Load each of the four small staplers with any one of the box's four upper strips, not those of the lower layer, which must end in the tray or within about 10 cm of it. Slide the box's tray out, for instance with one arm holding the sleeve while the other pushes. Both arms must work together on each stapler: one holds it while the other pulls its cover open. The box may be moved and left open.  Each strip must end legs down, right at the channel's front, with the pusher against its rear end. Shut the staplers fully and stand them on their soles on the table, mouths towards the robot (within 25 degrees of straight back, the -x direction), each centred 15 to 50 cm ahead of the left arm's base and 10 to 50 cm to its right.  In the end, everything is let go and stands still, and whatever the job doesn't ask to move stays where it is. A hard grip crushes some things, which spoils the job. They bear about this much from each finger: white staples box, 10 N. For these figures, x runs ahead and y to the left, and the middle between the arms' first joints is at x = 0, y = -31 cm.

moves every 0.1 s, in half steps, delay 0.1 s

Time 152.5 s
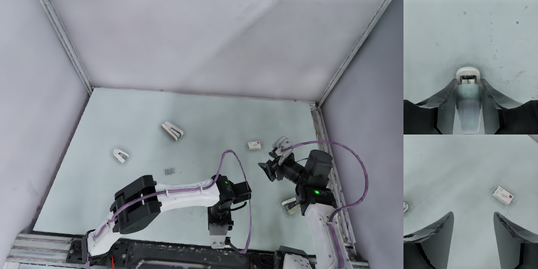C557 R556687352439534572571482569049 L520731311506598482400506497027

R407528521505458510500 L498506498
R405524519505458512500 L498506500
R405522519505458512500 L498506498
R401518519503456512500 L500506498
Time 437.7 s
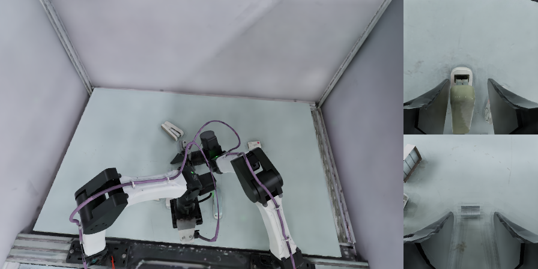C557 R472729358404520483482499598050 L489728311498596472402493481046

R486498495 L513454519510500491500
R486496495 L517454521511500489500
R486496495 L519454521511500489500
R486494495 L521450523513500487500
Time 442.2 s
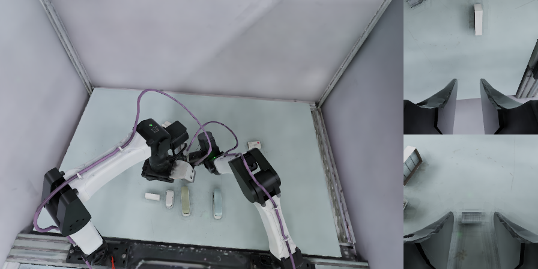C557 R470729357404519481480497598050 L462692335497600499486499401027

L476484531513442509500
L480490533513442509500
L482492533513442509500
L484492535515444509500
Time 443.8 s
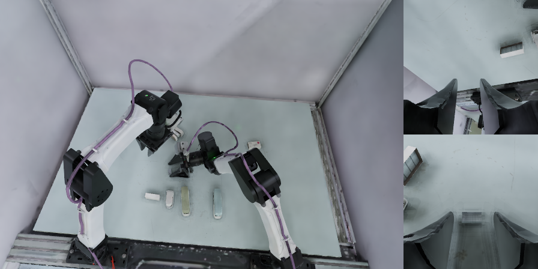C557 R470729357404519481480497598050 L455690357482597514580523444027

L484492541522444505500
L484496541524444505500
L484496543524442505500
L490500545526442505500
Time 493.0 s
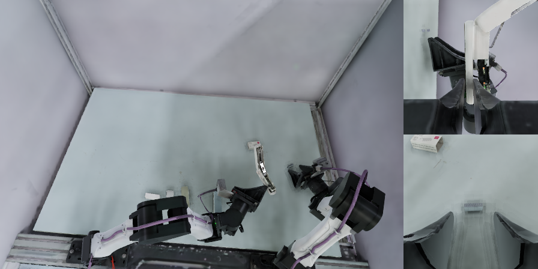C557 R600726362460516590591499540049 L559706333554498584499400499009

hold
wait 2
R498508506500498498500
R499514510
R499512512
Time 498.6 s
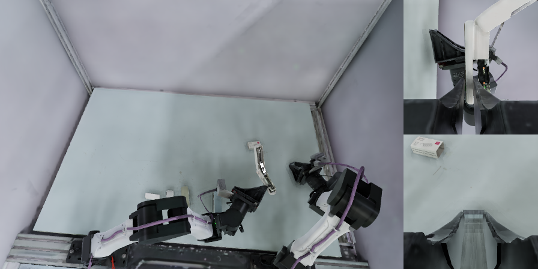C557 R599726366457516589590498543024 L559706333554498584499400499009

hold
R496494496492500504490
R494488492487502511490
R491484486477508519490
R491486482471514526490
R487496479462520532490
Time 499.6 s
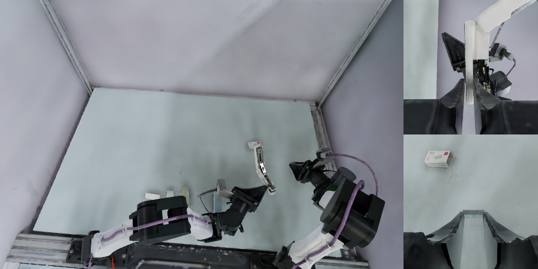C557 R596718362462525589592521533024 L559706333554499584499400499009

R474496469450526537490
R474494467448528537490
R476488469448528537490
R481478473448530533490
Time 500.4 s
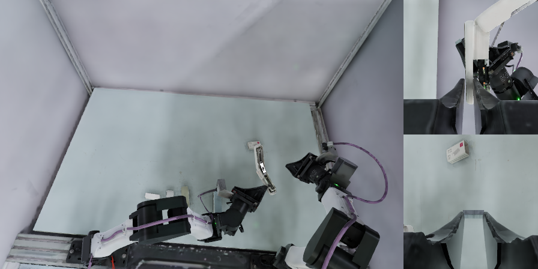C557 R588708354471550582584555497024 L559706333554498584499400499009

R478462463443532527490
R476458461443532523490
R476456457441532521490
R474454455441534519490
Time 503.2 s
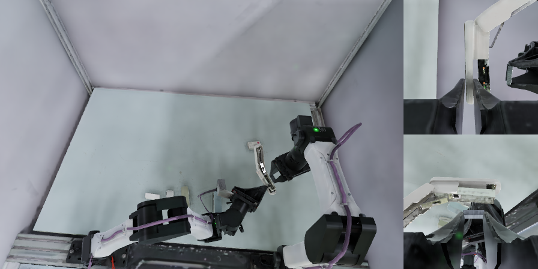C557 R566693333501600504541504409024 L559706333554499584499400499009

R510520491490498493490
R510516493490498493490
R510516491490498493490
R510516491490498493490
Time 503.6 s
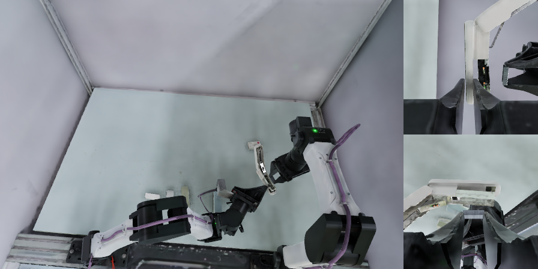C557 R566694333501600504541503409024 L559706333554498584499400499009

R510516491490498493490
R510514491490498493490
R506510492492498494490
R504504492496498496490
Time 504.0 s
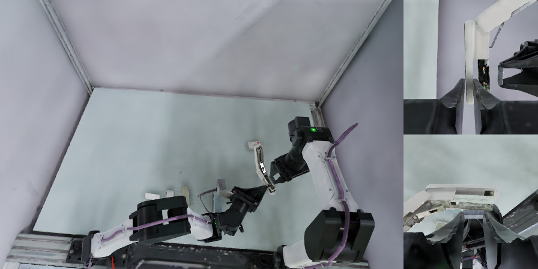C557 R567696333504600502542500409024 L559706333554498584499400499009

R502500494
R502498496
R500496496
R500496496
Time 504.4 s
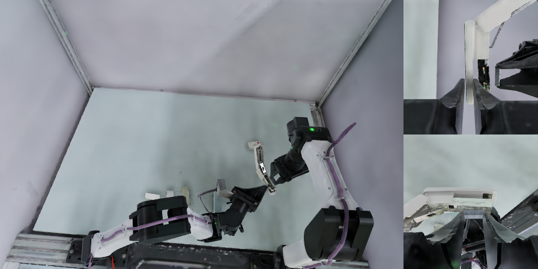C557 R568696332505600501542498409024 L559706333554498584499400499009

R500496498
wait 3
R498502500502506496490
R496508500506510492490
R498510500506512492490
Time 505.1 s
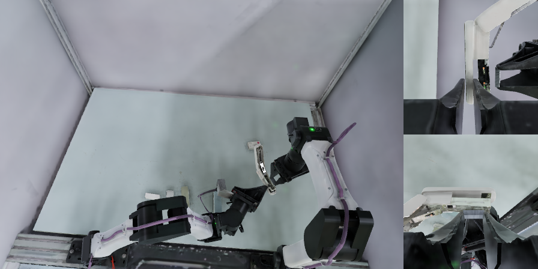C557 R568696332506600500542497409024 L559706333554499584499400499009

R496508502506508496490
R499506510506506498490
R499508510504504500490
R500508508
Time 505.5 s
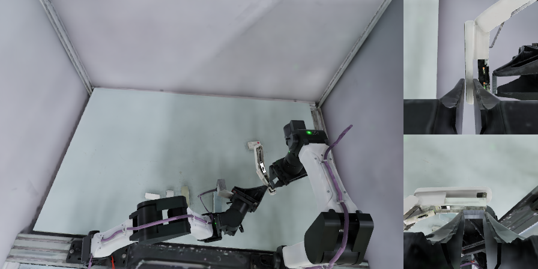C557 R567698330507600499540496408024 L559706333554498584499400499009

R498506508
R498504508
R499502510
R499502510
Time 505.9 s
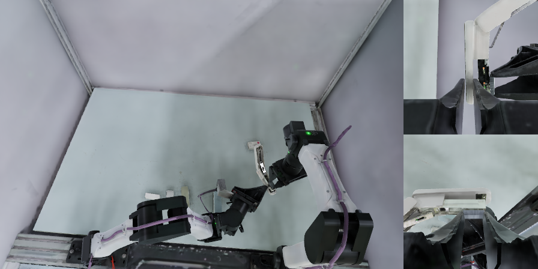C557 R567698330507600498540496409024 L559706333554498584499400499009

R499500510
R498500508
R500500506
hold
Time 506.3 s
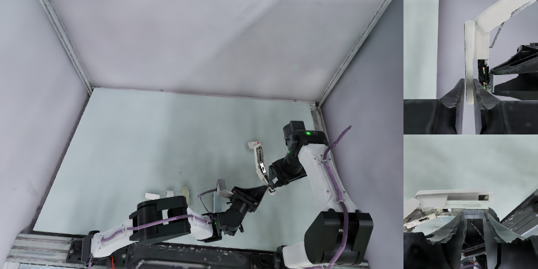C557 R567698330507600500539497408024 L559706333554498584499400499009

hold
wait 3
R496500500
R494502500
R492502500
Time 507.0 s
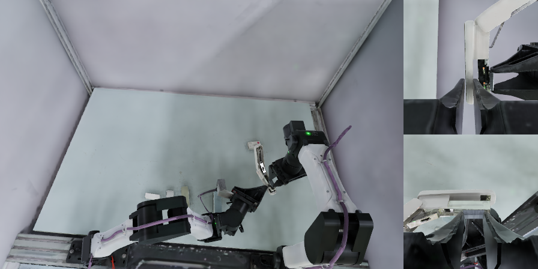C557 R567698331508600501539498408024 L559706333554498584499400499009

R492502498
R496502500
hold
R500502500
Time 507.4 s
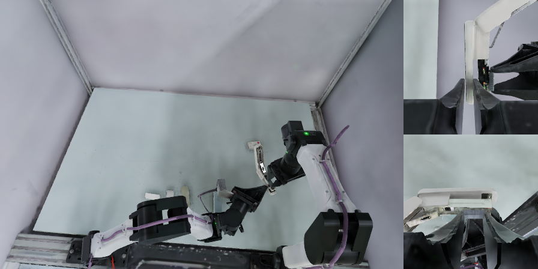C557 R566699331508600501539498408024 L559706333554499584499400499009

R500506502
R500506502
R500508500
R500506500
R500506498
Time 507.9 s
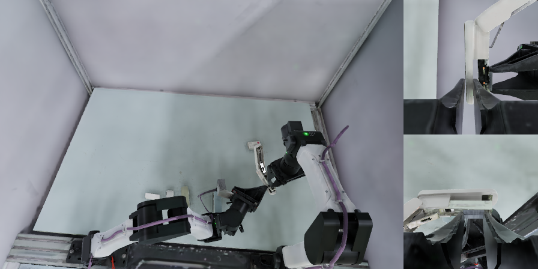C557 R566699331508600501539498408024 L559706333554499584499400499009

hold
hold
hold
hold
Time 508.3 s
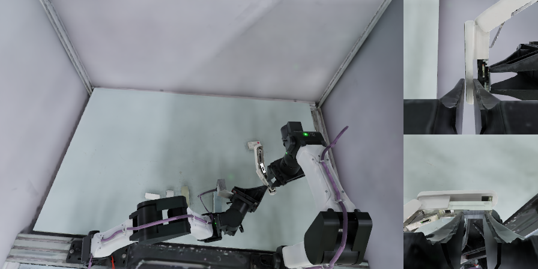C557 R566700331508600501539498408024 L559706333554499584500400499009

R500496496
R500492492496500500490
R500486494
R500482496
R504480502500498500490
R508482506
R511484509
R513486511502500500490
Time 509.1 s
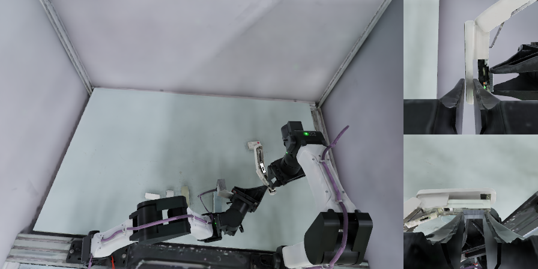C557 R566699331508600500539497408024 L559706333554499584500400499009

R511488509
R510490507
R508490508
R506490508
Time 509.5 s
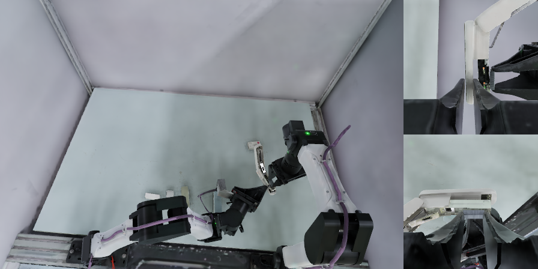C557 R567698331508600501538498407024 L559706333554499584500400499009

R506490508
R506492506
R506494506
hold
hold
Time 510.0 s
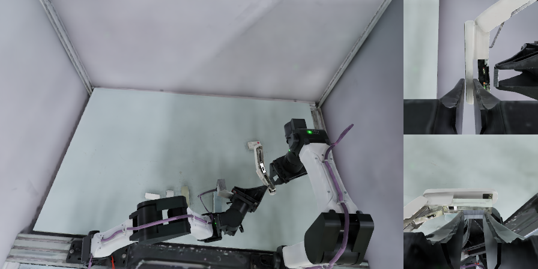C557 R567697332508600502539499408024 L559706333554499584500400499009

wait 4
R498504500500502502490
R496506498502504502490
R496508498
R496510496
R494512492
R493514490498502502490
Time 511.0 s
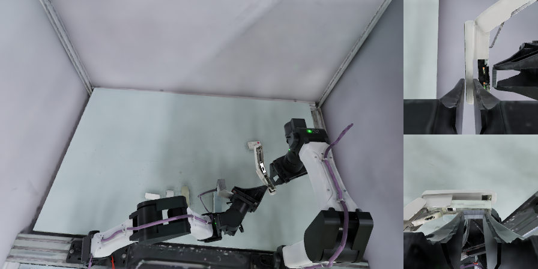C557 R567697332508600501539497408024 L559706333554499584499400499009

R494512492
R494508494
R494508496
R494508496
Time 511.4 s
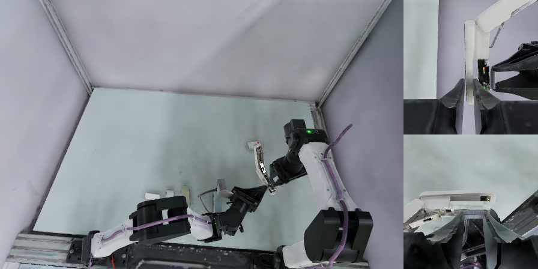C557 R567698331508600500539497408024 L559706333554499584499400499009

R494506496
R496504498
hold
R498498502
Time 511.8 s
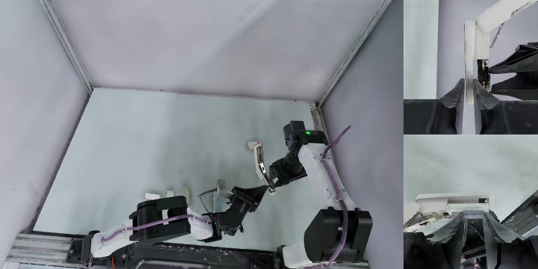C557 R567699331508600499539496408024 L559706333554499584499400499009

R498498500
R498498500
hold
hold
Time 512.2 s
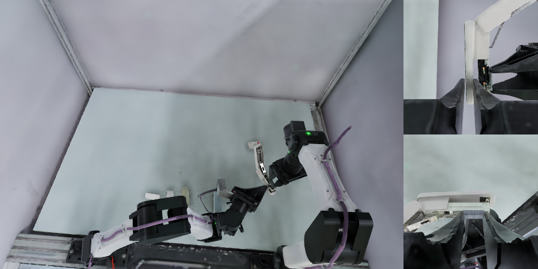C557 R567699331507600500538497407024 L559706333554499584499400499009

hold
R500498502
R498496504
R498496504
R498496504
R498496504
R496498502
R494498502
R492498502
R494498502
R494498502
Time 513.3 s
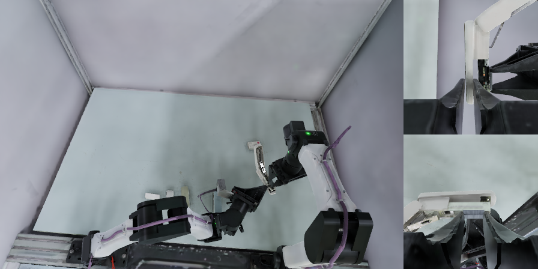C557 R567699331507600500537498407024 L559706333554499584499400499009

R496502502
R496504504
R496504502
R496506500
R498508500
R498508500
R498508498
R498508498
R498508498
R498508498
R498508498
R498508498
R498506498
R498506498
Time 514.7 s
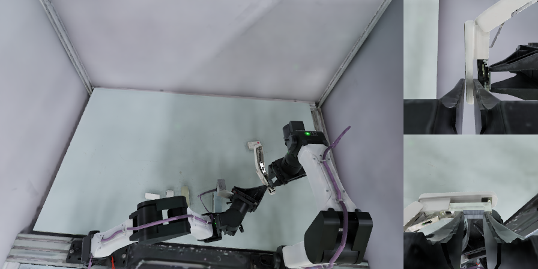C557 R567699331507600501537498407024 L559706333554499584499400499009

R498504498
R498504496
R498502496
R498502496
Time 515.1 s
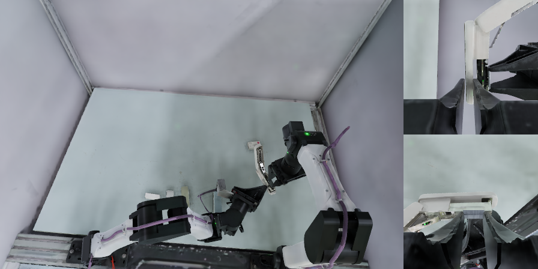C557 R567700331508600501538498407024 L559706333554499584500400499009

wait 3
R500496494
R498490492496500500490
R498486494
R500480496498498502490
R504480500
R513480509502500500490
R517482511
R519484513
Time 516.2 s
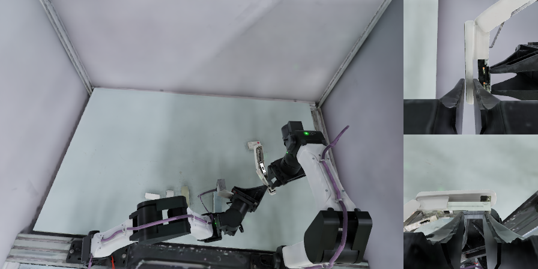C557 R566699331507600499538497408024 L559705333554498584499400499009

R515484513
R515484511
R515484513
R515484513506502498490
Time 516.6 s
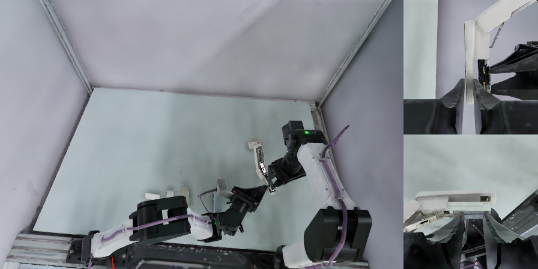C557 R566699331507600498539496408024 L559705333554498584499400499009

R515484513506502498490
R513486511506502498490
R510492505
R506498502
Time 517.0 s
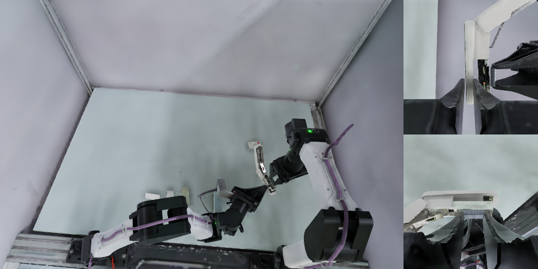C557 R567697332507600501538498407024 L559705333554498584499400499009

hold
hold
hold
R502500498
R500502494
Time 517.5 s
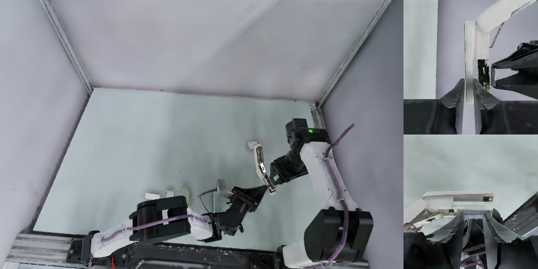C557 R568697332507600501538498408024 L559705333554498584499400499009

R496502494
R494504494
R494504492
R494506492
R494506492
R493506490
R493506490
R493506490
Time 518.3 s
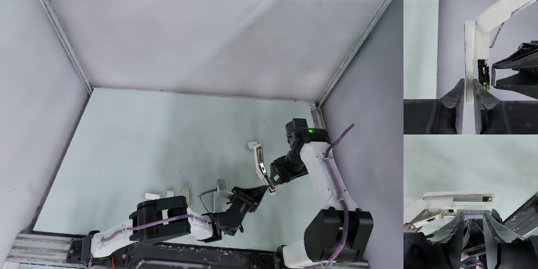C557 R568697332507600501538498408024 L559706333554499584499400499009

R493506490
R493506488
R493504490
R496502496
hold
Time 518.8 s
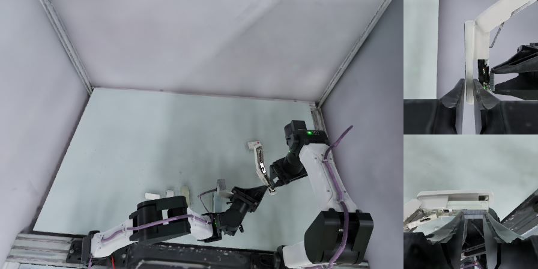C557 R567698331507600500538497408024 L559706333554499584499400499009

hold
hold
hold
hold
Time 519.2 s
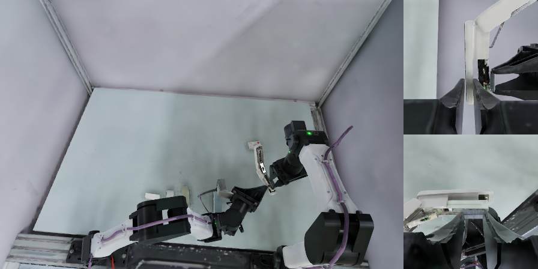C557 R567698331507600500537497407024 L559706333554499584499400499009

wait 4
R500502502
R498504504
R498504504
R498504504
R498504502
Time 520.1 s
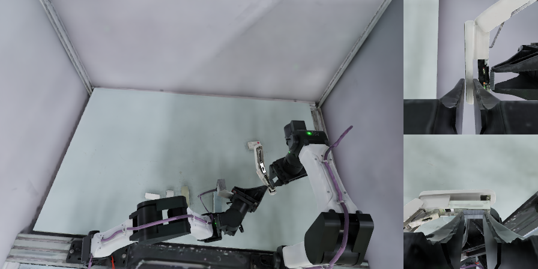C557 R567698331507600501538498407024 L559706333554499584499400499009

hold
hold
hold
hold
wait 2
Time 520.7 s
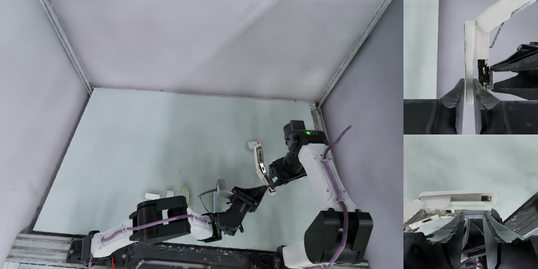C557 R567699331507600500538498407024 L559706333554499584499400499009

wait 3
R498498500
R496498498
R494498498
R494498498
R496498496
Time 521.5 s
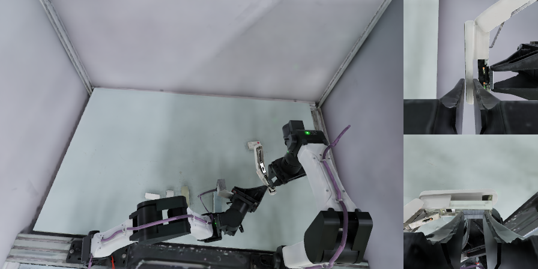C557 R566699331507600500538498407024 L559706333554499584499400499009

hold
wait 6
R502500498
R502500498
R502502498
